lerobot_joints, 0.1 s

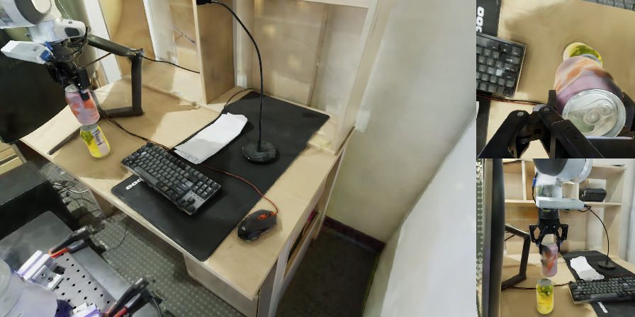R joints 16 5 25 -122 -3 127 31, 423 358 240, 0 -1 -100, -18 98 -1, 64. Camera 105 -478 624, 61 44 -65, 58 -81 -1
{"j1.pos": 15.9, "j2.pos": 4.9, "j3.pos": 24.8, "j4.pos": -122.1, "j5.pos": -3.2, "j6.pos": 127.2, "j7.pos": 30.9, "grip.pos": 72}

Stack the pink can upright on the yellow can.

{"j1.pos": 16.8, "j2.pos": 6.6, "j3.pos": 25.2, "j4.pos": -120.8, "j5.pos": -3.8, "j6.pos": 127.2, "j7.pos": 32.7, "grip.pos": 72}
